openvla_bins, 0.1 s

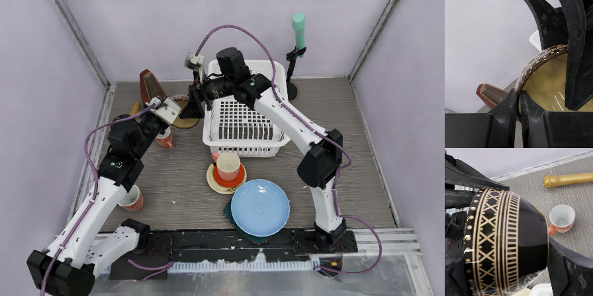R -114 -122 814, -95 18 25, 6 -69 72, 64. L -159 -129 782, 43 -78 46, 77 58 26, 6. Camera 958, -2 -50 -87

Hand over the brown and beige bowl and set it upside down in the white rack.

128 128 128 128 128 128 67 128 128 128 128 128 128 0
